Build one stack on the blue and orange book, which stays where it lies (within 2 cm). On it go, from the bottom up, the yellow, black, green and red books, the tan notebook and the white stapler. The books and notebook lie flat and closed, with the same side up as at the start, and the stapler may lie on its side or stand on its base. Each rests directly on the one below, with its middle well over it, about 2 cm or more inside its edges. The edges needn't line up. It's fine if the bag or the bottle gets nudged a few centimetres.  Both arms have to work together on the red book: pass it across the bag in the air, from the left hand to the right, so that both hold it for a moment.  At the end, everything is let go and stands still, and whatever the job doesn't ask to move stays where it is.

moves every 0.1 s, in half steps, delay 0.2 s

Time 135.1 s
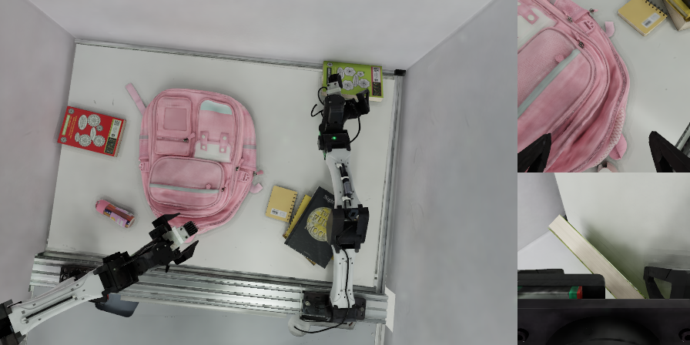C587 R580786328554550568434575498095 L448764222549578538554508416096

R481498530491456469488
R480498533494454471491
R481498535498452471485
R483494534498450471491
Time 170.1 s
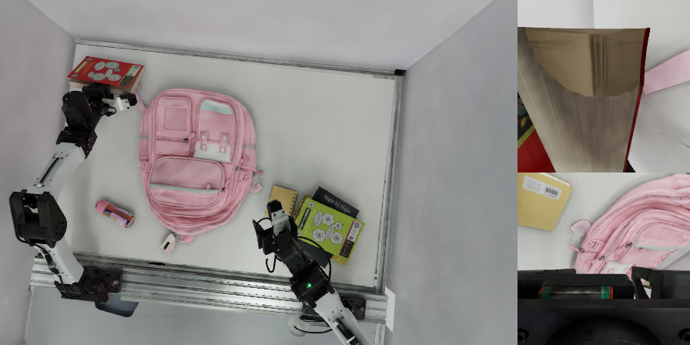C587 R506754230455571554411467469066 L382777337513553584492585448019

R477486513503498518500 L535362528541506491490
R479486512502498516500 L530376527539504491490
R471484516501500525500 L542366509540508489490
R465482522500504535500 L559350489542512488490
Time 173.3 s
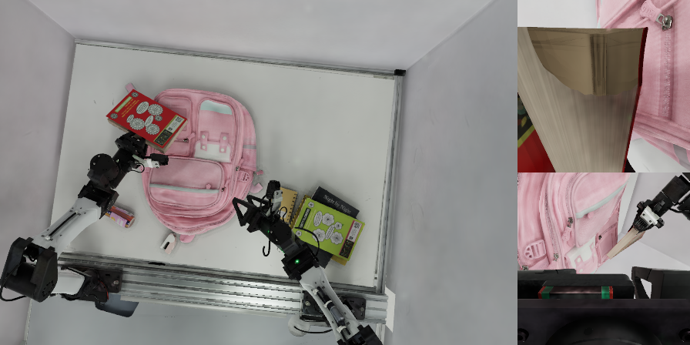C587 R490752245431538561448415494066 L419763296546534582486594469019

R458462514504502543500 L572374453550512471490
R466466512503502534500 L565378465546510472490
R468466513504504536500 L566376463546510470490
R468462513505504538500 L561372464545508469490
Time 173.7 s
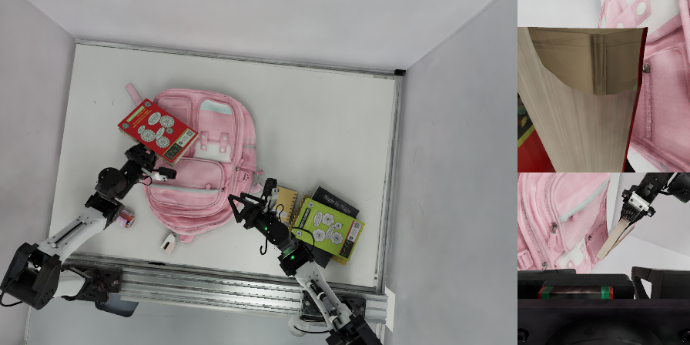C587 R485752247427529562461408498066 L429762285555529579486596475019

R465460516503506541500 L565374451547510468490
R471466514503506534500 L558378461543508469490
R473460516505506534500 L556376463543508467490
R475452515507506533500 L548378472541506468490
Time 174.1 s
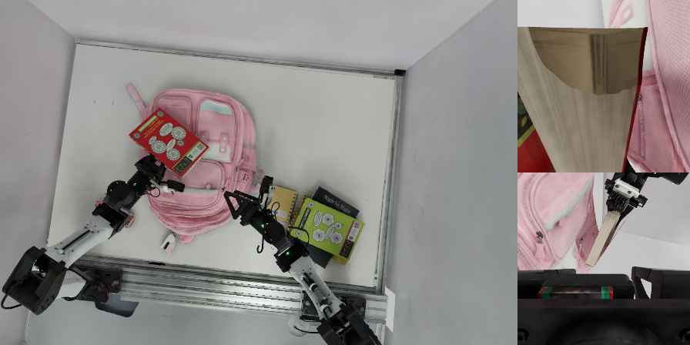C587 R482752248426523563472404501066 L436761278560525576486597480019

R475452515509506533500 L544378473541504468490
R475452515509506531500 L544382473539504468490
R477448515510504528500 L540382478539504468490
R481446514511504524500 L528384490537500469490
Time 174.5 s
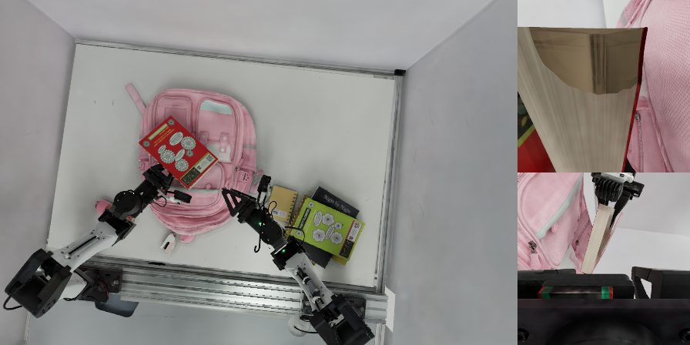C587 R480753250426517566483402506066 L443760271565520573487598484019

R483444513512502521500 L523386493535498469490
R482444511514502519500 L521390494536498471490
R480448512512502520500 L523394492534500472490
R480452510511502518500 L524394491534500472490
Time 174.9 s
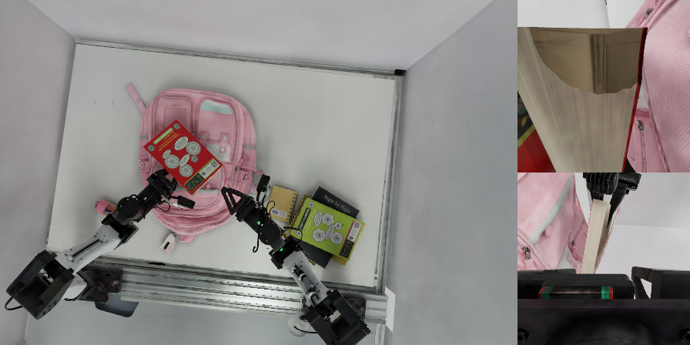C587 R479752251427513567488401506066 L445759268567517573489599487019

R480454510511500518500 L524394491534500472490
R482454509511500518500 L524394491534500472490
R484454509511500518500 L521398494532500472490
R486454508513500515500 L516400500530498473490
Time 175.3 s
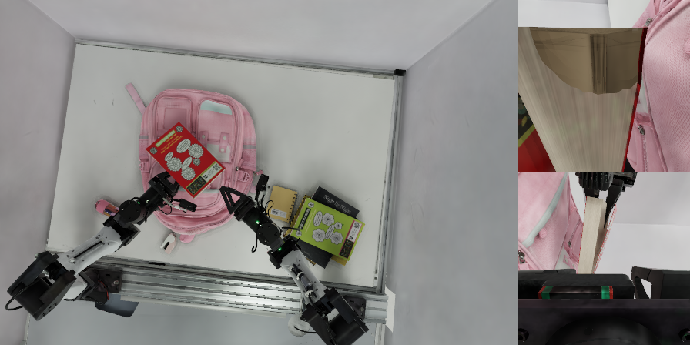C587 R478752251427512568491401507066 L447758266568515572490599489019

R485452506512500513500 L513400503530498473490
R485454506514500513500 L511402503530496473490
R485454504513498511500 L511402503530496473490
R488460503511498509500 L511402503530496473490
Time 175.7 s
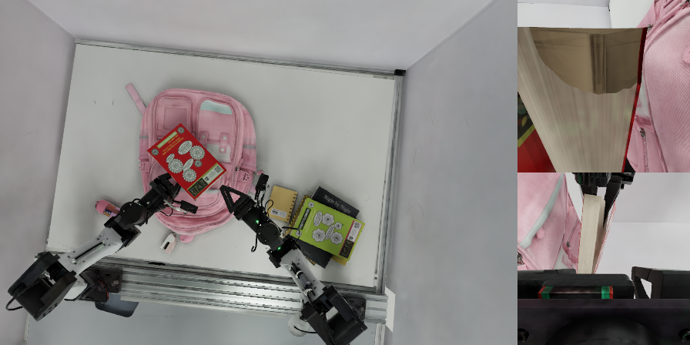C587 R478751252428510568493401507066 L448758266569515571490599490019

R494474502508500506500 L511404503528498473490
R498488501 L508412506525498476490
L504422507521498479490
L504432507518500482490
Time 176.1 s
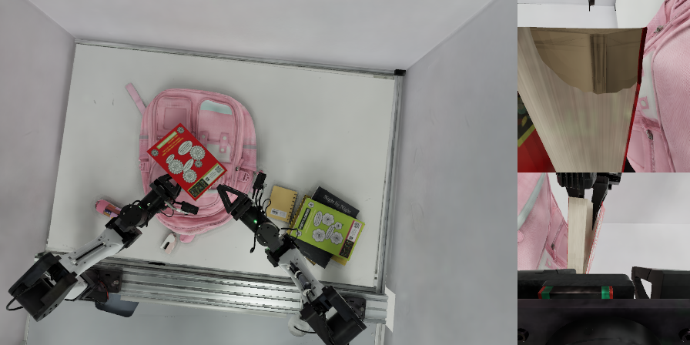C587 R476746253427503568498400502066 L449754265568509572493600494019

R500504500 L506440507516500483490
R500504500 L505452505513502486490
R500504500 L502470501508502492490
R500504500 L500492500
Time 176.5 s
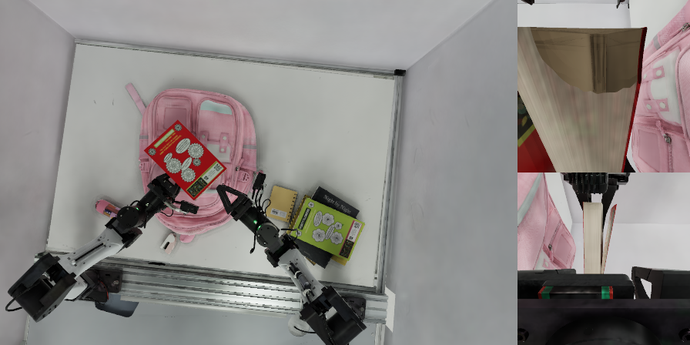C587 R476745252427502568498400501066 L449748266568501573499600500019

R500504500 L500506500
R500504500 L500510500
R500504500 L500512500
R500504500 L500512500
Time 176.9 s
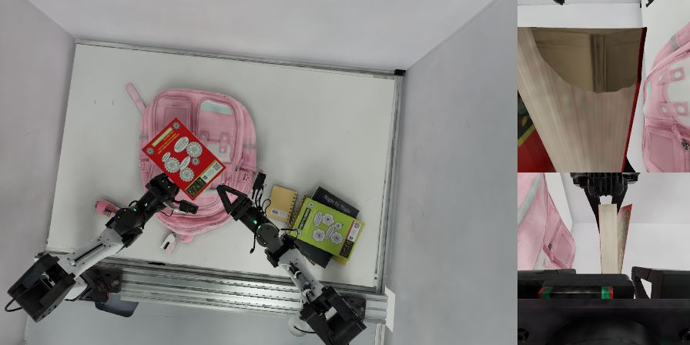C587 R476745252427502569498400501066 L449744266568496573503600504019

R500504500 L500512500
R500504500 L500512500
R500504500 L502512499
R500504500 L501510498
R500504500 L501510498
R480496510498502499500 L502510499
R461488517498506499500 L500508500
R463486517 L500506500
R467494522498504499492 L500504500
R479510529497504497492
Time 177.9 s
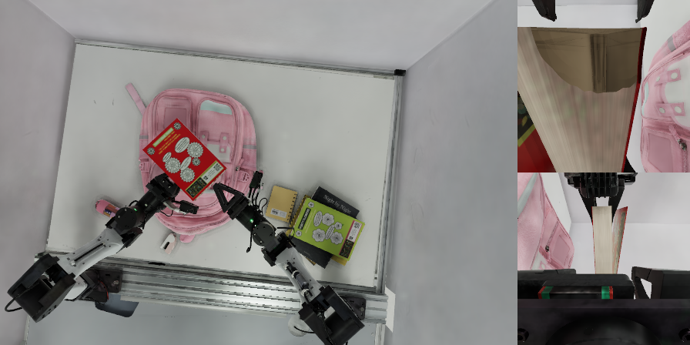C587 R471742254428501569499400500066 L450745266569497573502600503019

R478514533497504497495
R481514530
R486508523
R491502521498502499484
